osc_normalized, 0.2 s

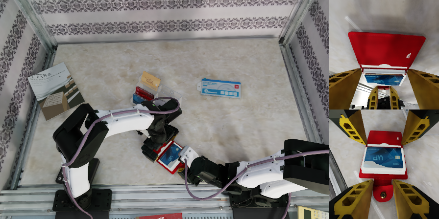R 118 -58 17, 46 57 -69, 78 -63 0, 37. L 185 21 26, -12 -14 -98, 77 -64 -1, 90. Camera -159 -12 942, 49 2 -87, -1 -100 -4

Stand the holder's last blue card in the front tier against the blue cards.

[0.000, 0.000, 0.000, 0.000, 0.000, 0.000, 0.38, -0.029, -0.027, -0.005, 0.000, 0.000, -0.020, -0.94]
